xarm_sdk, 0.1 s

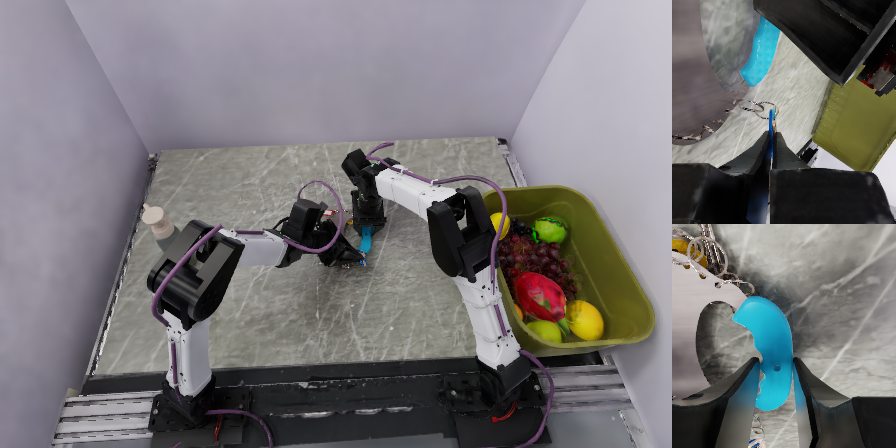R 419 -79 30, 25 3 -97, -2 -100 -3, 27. L 326 -47 59, 26 -76 -59, 20 -56 81, 4. Camera -141 19 881, 57 -2 -82, -6 -100 -2
right.set_servo_cartesian([418.7, -79.3, 30.1, -178.0, -14.4, -1.6])
right.set_gripper_position(273)
left.set_servo_cartesian([325.7, -46.9, 58.6, 126.2, 0.3, 19.3])
left.set_gripper_position(39)

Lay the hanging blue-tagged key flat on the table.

right.set_servo_cartesian([421.7, -96.2, 24.8, -179.6, -13.5, -1.1])
right.set_gripper_position(0)
left.set_servo_cartesian([325.2, -56.4, 53.5, 126.8, 0.7, 19.4])
left.set_gripper_position(0)
